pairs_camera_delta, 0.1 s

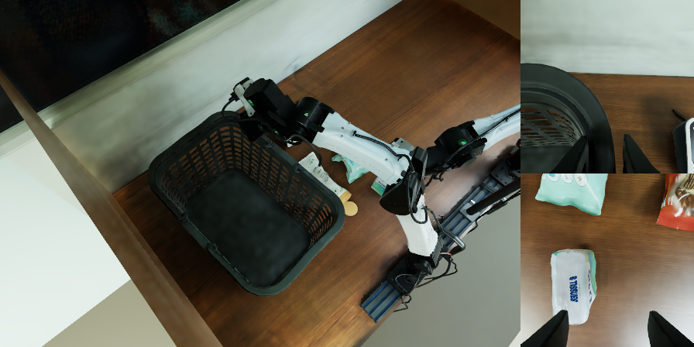R 412 4 1015, -21 20 96, 73 -62 29, 48. L -42 -146 888, -50 -20 84, 73 -61 29, 23. Camera 1011, -1 -45 -89

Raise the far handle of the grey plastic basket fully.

R: position x=+27 y=-37 z=-10 rotation rx=+2.4 ry=-3.6 rz=-1.5 grip=+1 | L: position x=+7 y=+1 z=-2 rotation rx=-0.4 ry=+0.3 rz=-0.3 grip=-1
